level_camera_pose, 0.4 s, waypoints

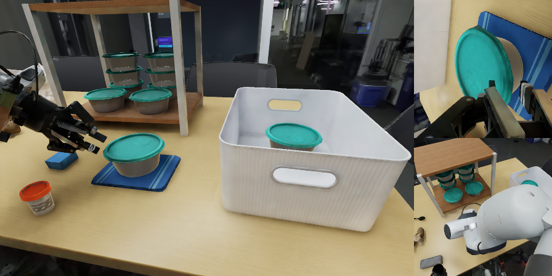R -272 252 473, 78 62 9, -62 78 -7, 34. Camera 338, -1 46 89, 100 2 0
R432563368578562509438578493034

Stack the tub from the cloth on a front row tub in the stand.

R435566370578562509438578492034
